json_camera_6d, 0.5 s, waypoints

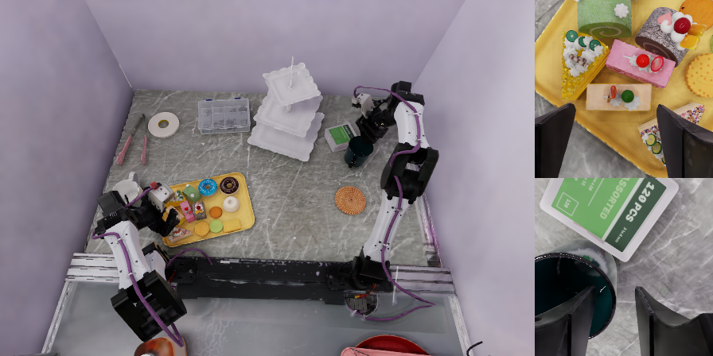R 353 -149 1079, -40 13 91, 62 -69 37, 40. L -316 112 962, 48 -24 85, 76 59 -26, 76. Camera 972, 1 -46 -89
{"right": {"position": [0.353, -0.149, 1.079], "rotation": [-0.676, -0.709, -0.201, 0.617, -0.694, 0.372], "gripper": 0.040}, "left": {"position": [-0.316, 0.112, 0.962], "rotation": [0.437, -0.769, -0.466, 0.762, 0.592, -0.262], "gripper": 0.076}}

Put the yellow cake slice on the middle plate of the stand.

{"right": {"position": [0.352, -0.138, 1.101], "rotation": [-0.683, -0.701, -0.205, 0.609, -0.701, 0.371], "gripper": 0.039}, "left": {"position": [-0.314, 0.117, 0.985], "rotation": [0.435, -0.777, -0.455, 0.772, 0.582, -0.256], "gripper": 0.077}}
